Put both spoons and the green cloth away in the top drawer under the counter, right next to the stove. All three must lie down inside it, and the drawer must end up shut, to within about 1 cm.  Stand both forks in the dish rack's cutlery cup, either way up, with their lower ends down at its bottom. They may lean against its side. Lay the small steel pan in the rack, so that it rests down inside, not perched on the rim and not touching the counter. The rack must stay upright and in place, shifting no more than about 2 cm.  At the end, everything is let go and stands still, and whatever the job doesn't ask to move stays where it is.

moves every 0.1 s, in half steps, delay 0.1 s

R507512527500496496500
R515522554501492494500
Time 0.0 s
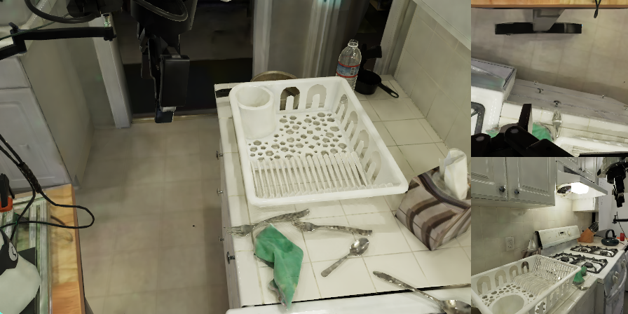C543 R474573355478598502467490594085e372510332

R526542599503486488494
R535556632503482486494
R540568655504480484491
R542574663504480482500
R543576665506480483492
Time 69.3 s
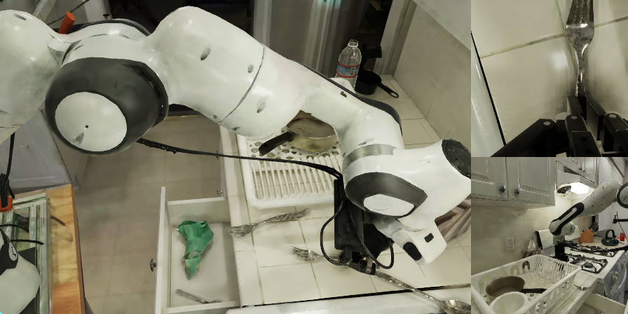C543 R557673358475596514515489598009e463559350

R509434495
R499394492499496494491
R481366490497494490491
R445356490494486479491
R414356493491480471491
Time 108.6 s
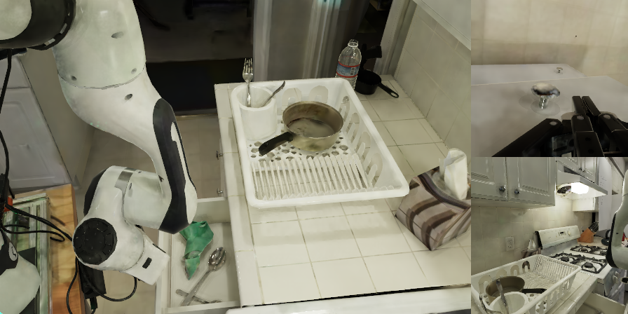C543 R448697379501586550474452584001e440528356

hold
R496500502
R496500502
hold
hold
hold
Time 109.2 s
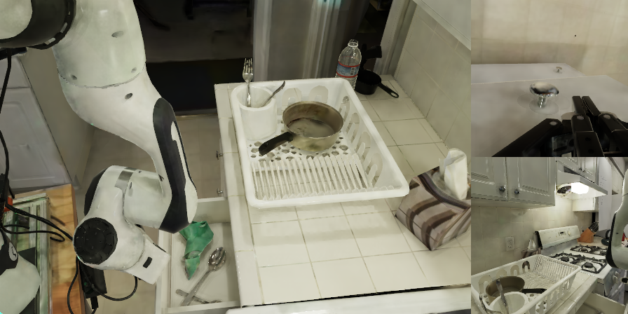C543 R449697380501586551474452583001e440528356

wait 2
R524500502507508493499
R550500505514516485499
R590500509523526472499
R620502508530532465499
R648502509535538457499
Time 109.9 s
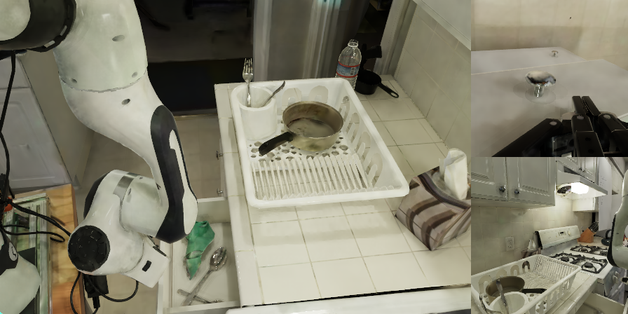C543 R454696381511582556478447582001e442530355

R672500510537544452499
R682500509537546450499
R682498509537544450499
R662500505530538459499
R640502502526530466499
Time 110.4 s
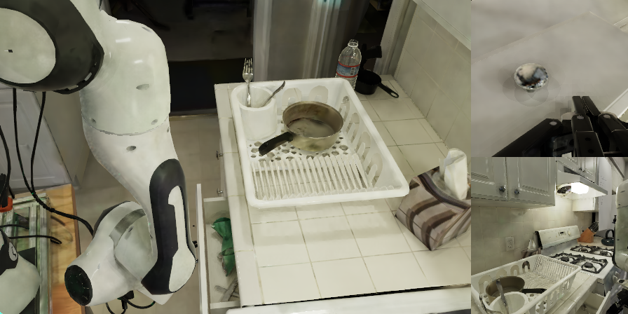C543 R478696384546560565483434573001e451538350

R608504501516520478499
R584504503509512487499
R566502505505506492499
R557500508503504494499
R556498508
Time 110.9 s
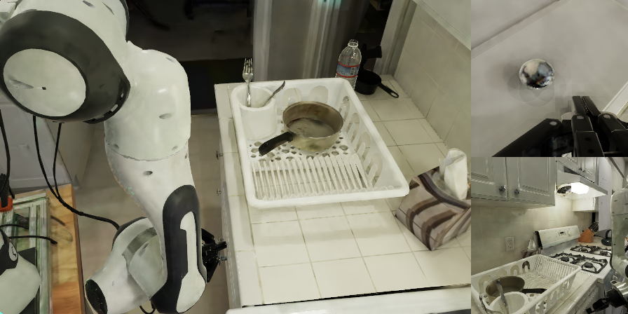C543 R494696384559549564482431570001e456545348

R556498508
R546498507
R536498506
R526500505
R519500506
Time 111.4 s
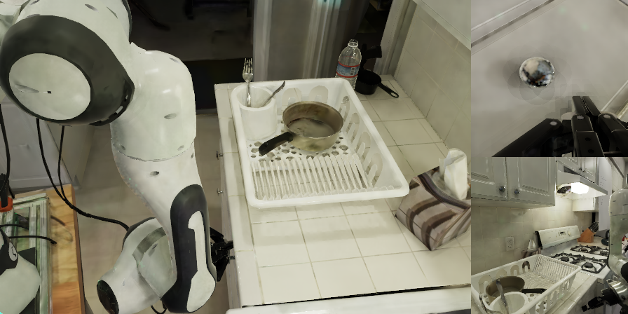C543 R499696385561548564480431570001e457546349

R520500504
R520498504
R520498504
R520498504
R493490493502502502514
R468484481
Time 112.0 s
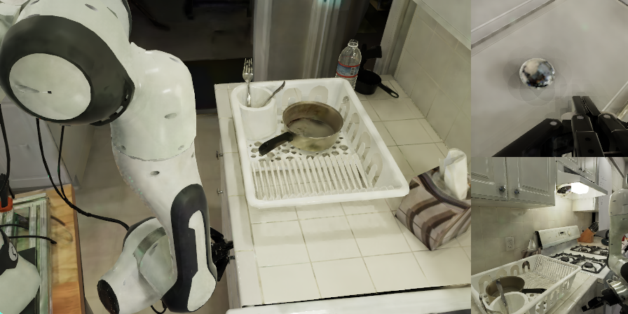C543 R499696385560548564481431570002e457546348

R428462458499498506524
R392440439495492510514
R373410427490482515540
R373388425484476518540
R394388437484478518540
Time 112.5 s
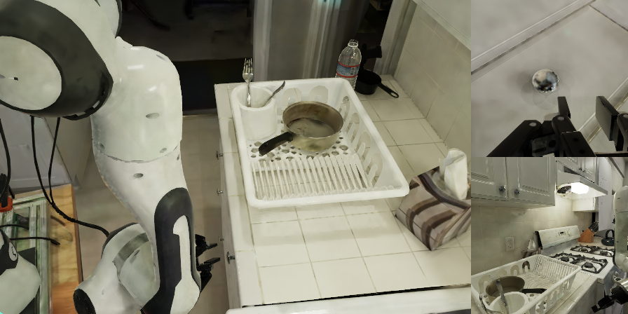C543 R487694376554554564482433572030e453540346

R414392453486482517540
R438418476493488511539
R455446491497492508529
R468468501500494504520
R472484503502496504511
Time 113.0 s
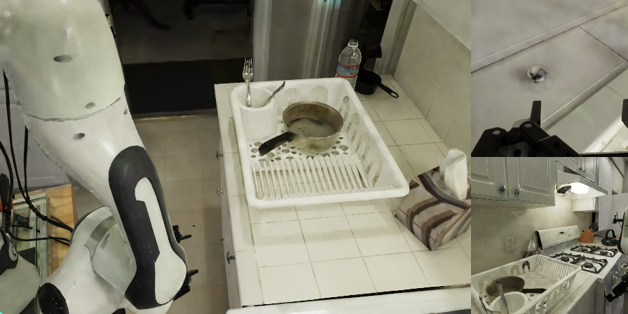C543 R477681368546562564480437575074e437524342

R476490502502496504500
R478490502
R484490500
R492490497
R496490498
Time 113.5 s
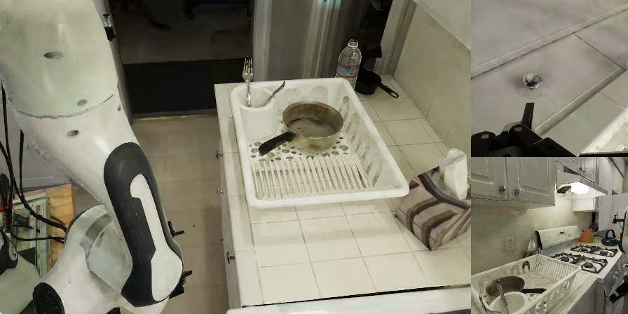C543 R474680369543562565480436574080e436523342

R500494498
hold
hold
hold
hold
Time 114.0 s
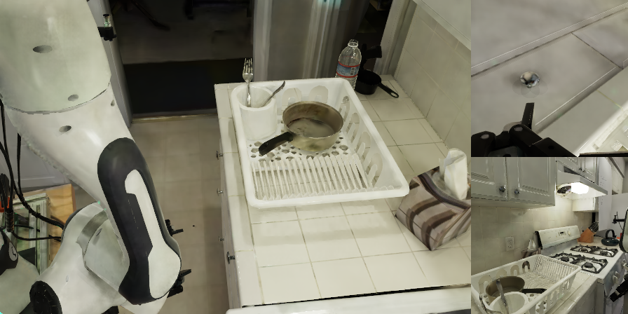C543 R474679369543562565480436574080e434522341

hold
hold
hold
hold
hold
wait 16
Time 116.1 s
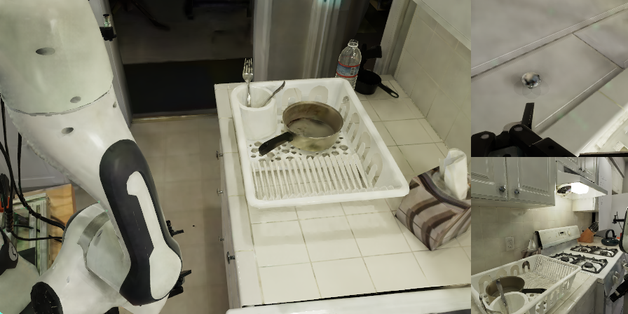C543 R474679369543562565480436574080e434522341

done
